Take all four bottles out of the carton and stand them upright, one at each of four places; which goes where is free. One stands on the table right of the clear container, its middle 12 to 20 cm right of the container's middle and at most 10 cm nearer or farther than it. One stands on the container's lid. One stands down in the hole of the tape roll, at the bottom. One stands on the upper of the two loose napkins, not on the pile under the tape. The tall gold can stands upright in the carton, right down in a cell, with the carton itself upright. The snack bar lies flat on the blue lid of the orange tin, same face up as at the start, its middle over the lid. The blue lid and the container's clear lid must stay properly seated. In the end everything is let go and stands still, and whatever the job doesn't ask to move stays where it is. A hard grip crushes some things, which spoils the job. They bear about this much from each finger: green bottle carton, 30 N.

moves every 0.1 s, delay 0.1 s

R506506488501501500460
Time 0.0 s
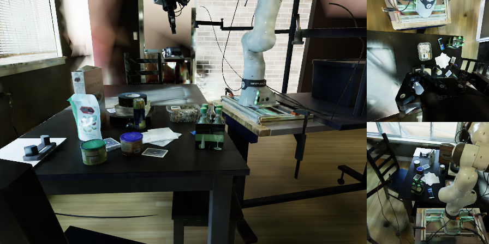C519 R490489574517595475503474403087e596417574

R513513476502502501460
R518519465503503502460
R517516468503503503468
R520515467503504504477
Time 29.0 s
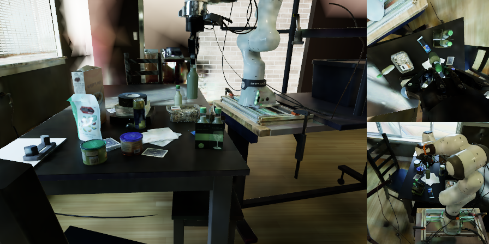C519 R511522499498600500477499403026e604417566

R470495522500497497490
R467497524501497498490
R465499525501496498490
R461500529502496498490
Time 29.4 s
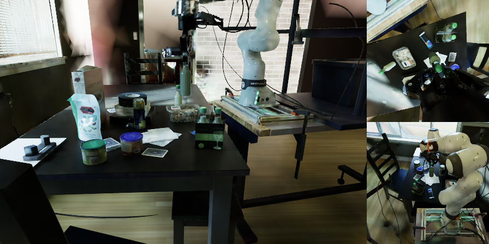C519 R503520506498600499477498403026e602417566

R466501523501496497490
R464501524501497497490
R463501525501496497490
R459500529501496497490
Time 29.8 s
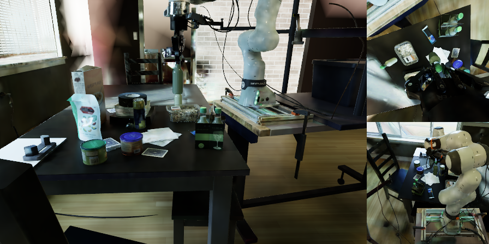C519 R495520515498600499477498403026e598416566

R465501524501496497490
R464501526502497497490
R463501527502497498490
R459501530502496498490
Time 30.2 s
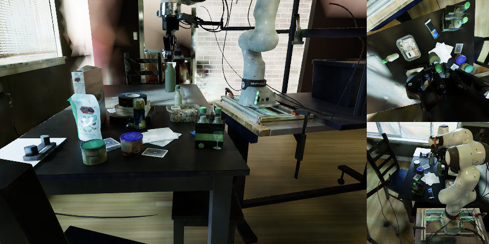C519 R486519523498600499477498403026e593416565

R465501525501496497490
R464502526501496497490
R462502527501496497490
R459502530501496497490
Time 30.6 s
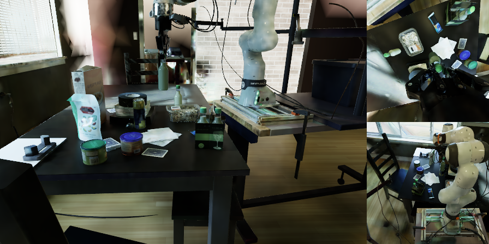C519 R477519531498600499477499403026e588417565

R464502526501497497490
R463503527501497497490
R462503528501496497490
R458503531501496497490
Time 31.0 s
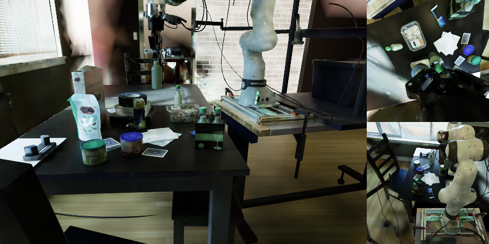C519 R467518540498600499477498403026e581418565

R464503527501496497490
R463504528501496497490
R462505528501496497490
R458505531501497498490
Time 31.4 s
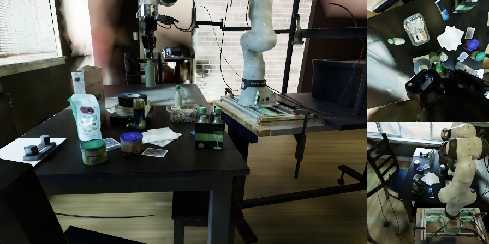C519 R459518548498600499477499403026e575419565

R464506526501497498490
R463509527501497497490
R462511528501496497490
R460511529500496497490
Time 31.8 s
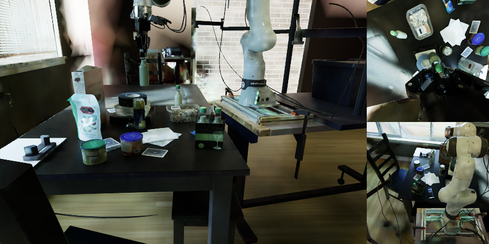C519 R450518556497600500477499403026e568421565

R464511526500496497490
R468516521499496497490
R473520515499497497490
R478521511499497497490
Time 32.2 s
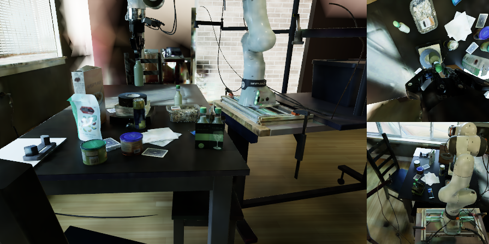C519 R442520564497600501477501403026e561424565

R480520508498497497490
R482518507498497498490
R484516506498497498490
R485514505498497498490
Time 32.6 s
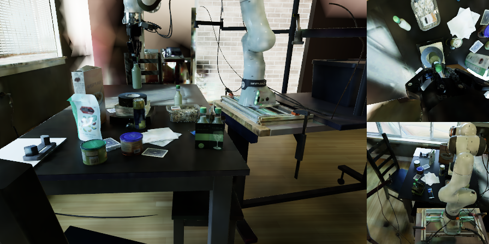C519 R439524567499600502477502403026e556427565

R486514504497497499490
R486514504497497499490
R486514504497497499490
R487512502497497499490
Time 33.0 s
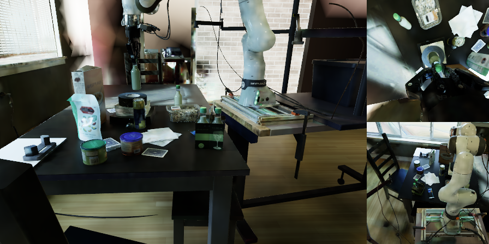C519 R437526569499600503477502403026e554428566

R488511500497497499490
R489509499497497499490
R491509498497497499490
R491508498497497499490
